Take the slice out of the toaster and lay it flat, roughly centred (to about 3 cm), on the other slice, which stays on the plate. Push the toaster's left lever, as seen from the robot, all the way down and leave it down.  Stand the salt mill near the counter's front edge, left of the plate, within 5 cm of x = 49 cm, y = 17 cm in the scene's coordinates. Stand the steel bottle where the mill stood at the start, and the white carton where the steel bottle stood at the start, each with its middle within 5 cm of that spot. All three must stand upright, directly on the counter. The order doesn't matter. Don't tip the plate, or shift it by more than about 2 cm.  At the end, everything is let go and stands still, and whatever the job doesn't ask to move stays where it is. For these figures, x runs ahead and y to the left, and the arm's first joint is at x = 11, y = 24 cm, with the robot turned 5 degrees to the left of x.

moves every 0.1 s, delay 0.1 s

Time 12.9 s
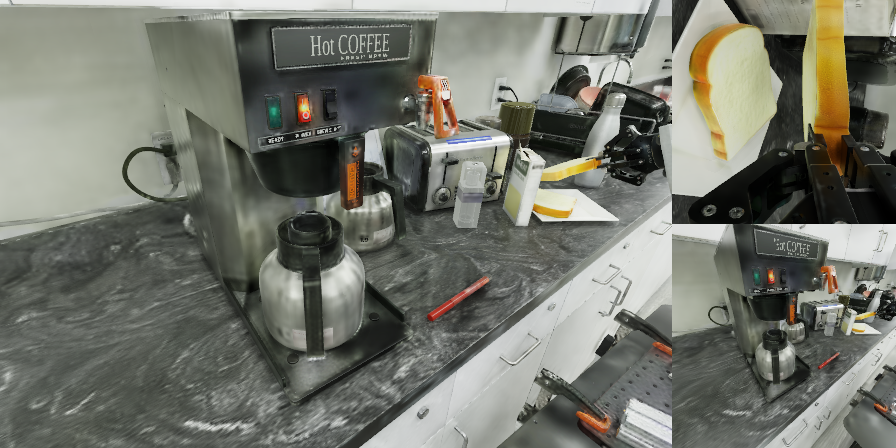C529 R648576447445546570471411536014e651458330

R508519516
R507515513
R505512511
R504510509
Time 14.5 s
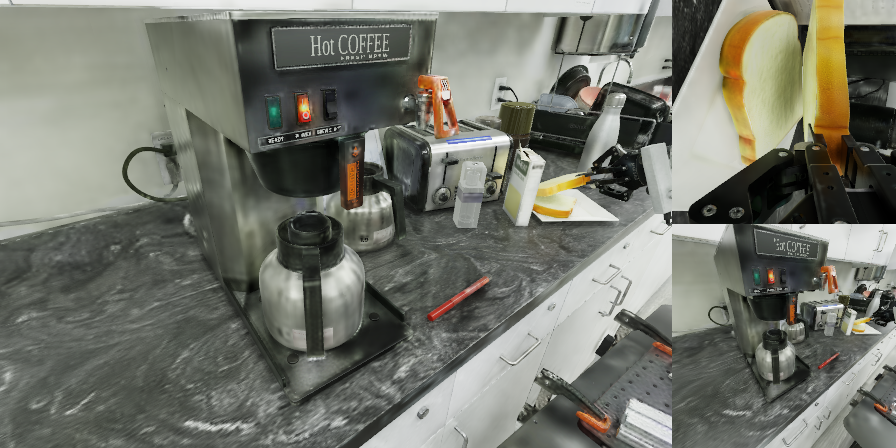C529 R648587451446547570471412537014e640462347

R502500501
R502500500
R502499499
R502498499
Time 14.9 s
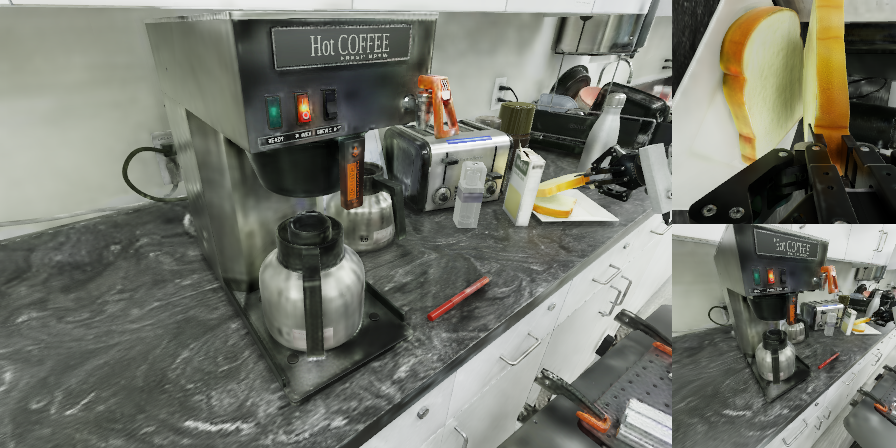C529 R648587451446547570470412537014e640462348

hold
hold
R499499499
R498499499
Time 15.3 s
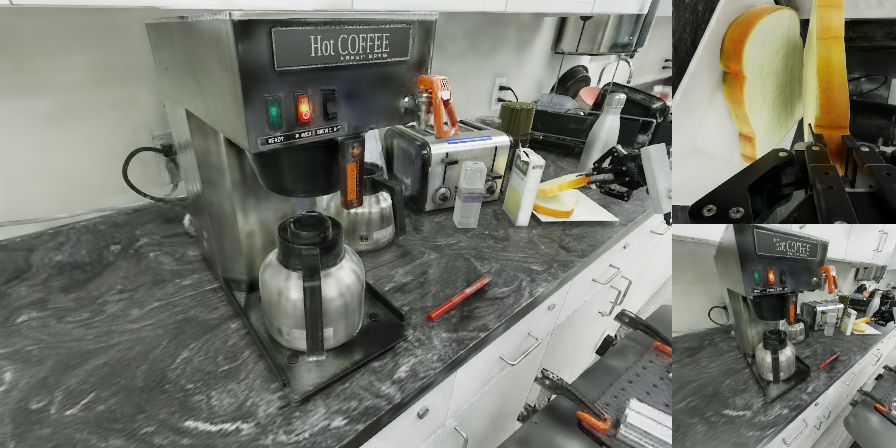C529 R649587451446547570471412537014e640462348

R498499499
R499499499
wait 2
R499499499500500501540
R499498499500500501540
R499499499500500501540
R499499499500500501540
